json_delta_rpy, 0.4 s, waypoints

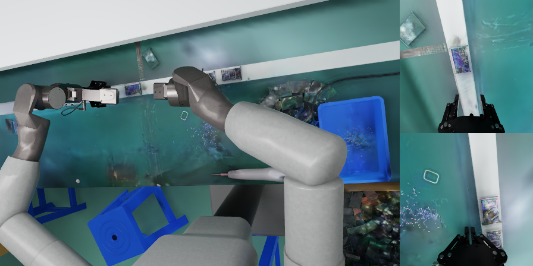R 432 10 40, 0 5 -100, 98 -19 -1, 3. L 477 393 65, 1 0 -100, -98 17 0, 46. Camera 384 -231 895, -8 33 -94, -11 -94 -32

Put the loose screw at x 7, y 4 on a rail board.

{"right": {"position": {"x": 54.6, "y": -63.9, "z": -9.0}, "rotation": {"roll": -3.2, "pitch": -0.2, "yaw": 6.0}, "grip": 0.00}, "left": {"position": {"x": -0.2, "y": -0.1, "z": -0.1}}}
